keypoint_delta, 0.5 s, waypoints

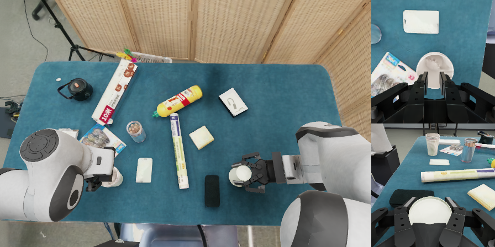R 177 770 119, -90 44 -1, -1 -1 100, 46. L -274 719 115, 1 100 0, 0 0 -100, 20. Camera 865, 0 93 37, 100 0 0

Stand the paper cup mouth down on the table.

R500499496499499507500498498 L500500500500500504500500495
